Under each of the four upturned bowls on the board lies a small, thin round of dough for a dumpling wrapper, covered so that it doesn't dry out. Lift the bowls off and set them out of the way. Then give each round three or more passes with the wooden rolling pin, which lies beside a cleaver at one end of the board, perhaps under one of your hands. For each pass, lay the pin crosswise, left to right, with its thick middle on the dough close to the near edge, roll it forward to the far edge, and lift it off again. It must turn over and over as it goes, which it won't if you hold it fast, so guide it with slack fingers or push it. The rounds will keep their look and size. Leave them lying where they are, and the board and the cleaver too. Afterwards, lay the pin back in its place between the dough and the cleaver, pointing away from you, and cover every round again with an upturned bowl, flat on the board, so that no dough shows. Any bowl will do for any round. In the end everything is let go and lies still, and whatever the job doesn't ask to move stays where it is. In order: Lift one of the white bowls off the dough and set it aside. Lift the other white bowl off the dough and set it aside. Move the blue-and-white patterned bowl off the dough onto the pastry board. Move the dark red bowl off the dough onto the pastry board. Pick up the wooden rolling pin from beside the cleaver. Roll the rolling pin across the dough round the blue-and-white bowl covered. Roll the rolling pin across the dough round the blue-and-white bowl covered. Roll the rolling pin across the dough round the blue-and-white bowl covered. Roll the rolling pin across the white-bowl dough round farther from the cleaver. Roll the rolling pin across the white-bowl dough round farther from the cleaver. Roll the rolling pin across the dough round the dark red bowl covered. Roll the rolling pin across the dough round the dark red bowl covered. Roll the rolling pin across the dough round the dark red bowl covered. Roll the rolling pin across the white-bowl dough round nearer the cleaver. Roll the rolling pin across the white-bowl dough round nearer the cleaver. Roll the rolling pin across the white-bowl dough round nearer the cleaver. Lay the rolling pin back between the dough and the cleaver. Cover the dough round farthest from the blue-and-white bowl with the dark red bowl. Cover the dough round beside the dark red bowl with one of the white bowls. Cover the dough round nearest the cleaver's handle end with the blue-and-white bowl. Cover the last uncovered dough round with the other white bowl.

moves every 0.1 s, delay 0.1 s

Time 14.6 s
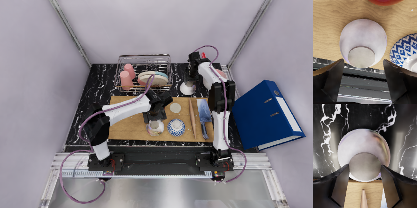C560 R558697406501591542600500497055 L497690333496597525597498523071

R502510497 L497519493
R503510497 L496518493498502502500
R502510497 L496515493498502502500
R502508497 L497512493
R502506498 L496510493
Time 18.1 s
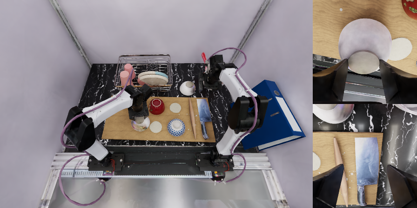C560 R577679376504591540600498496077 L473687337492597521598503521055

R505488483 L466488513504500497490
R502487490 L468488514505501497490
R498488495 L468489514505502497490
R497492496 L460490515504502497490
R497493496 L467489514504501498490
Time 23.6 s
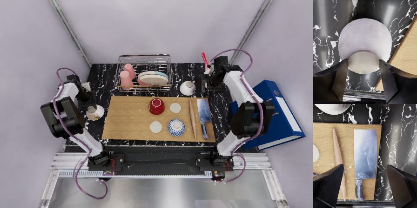C560 R578676371501591541600500498077 L394696359497597523598498521055

L499497501
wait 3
L500501501
L500503501
L500506501
L500509501
L500509500
L500509499
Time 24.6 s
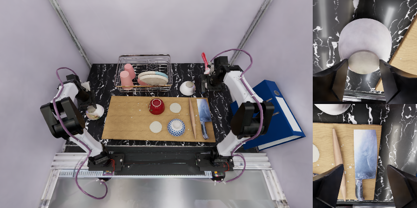C560 R578676371501591541600500498077 L394695360496597525598499521055

L501510497
L502510496
L502510496
L502510495
L502510495497500499490
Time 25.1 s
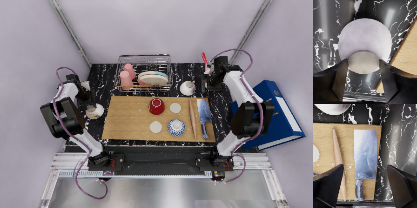C560 R578676371501591541600500498077 L393696361495596526598499521055

L503509495497500499490
L502507496
L501505497
L501504498
L501503499
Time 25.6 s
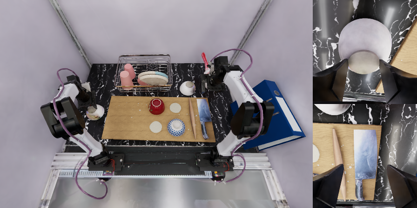C560 R578676371501591541600500498077 L394697360496597525598499521055

L500503500
L500503500
L500503500
L500501500
hold
hold
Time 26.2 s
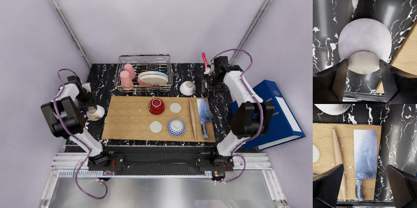C560 R578676371501591541600500498077 L394698359497597523598499521055

hold
L500500500500500500523
L500501500500500500523
L500501500500500500521
hold
L500488500
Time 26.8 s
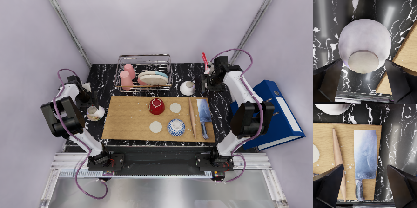C560 R578676371501591541600500498077 L394698360496597524598499521077

L500474499
L510459497500501500500
L520447497501503500500
L535456492501505500500
L546467488501506500500
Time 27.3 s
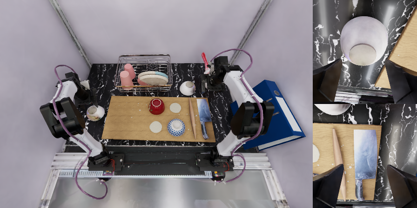C560 R578676371501591542600500498077 L395691360497597524598499519077

L551481485500506499500
L538492485499503499500
L537498482497502499500
L538499483498502499500
L545497483499503500500
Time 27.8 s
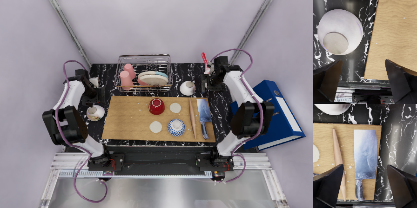C560 R578676371501591542600500498077 L411685358500597526600498509077

L537495486
L535494488500502500500
L535496487500501500500
L541498484499503501500
L535498486
